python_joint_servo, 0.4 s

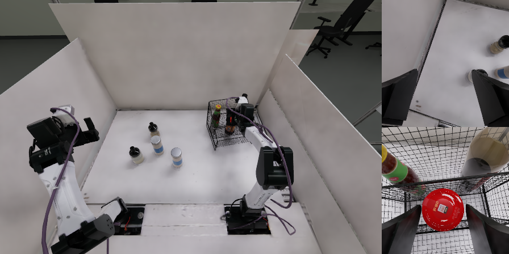R joints -1 96 69 0 -5 -3, 490 -298 178, 87 7 -49, 8 -100 0, 75. L joints 33 59 80 -49 15 8, 258 426 338, 86 24 -46, 27 -96 0, 92. Camera -126 -36 850, 63 0 -77, -1 -100 -1
right.servo_j([-0.023, 1.676, 1.207, 0.003, -0.089, -0.044])
right.gripper.move(0.075)
left.servo_j([0.574, 1.023, 1.400, -0.859, 0.263, 0.147])
left.gripper.move(0.092)

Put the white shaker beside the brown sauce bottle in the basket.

right.servo_j([0.123, 1.446, 1.188, -0.195, -0.007, 0.002])
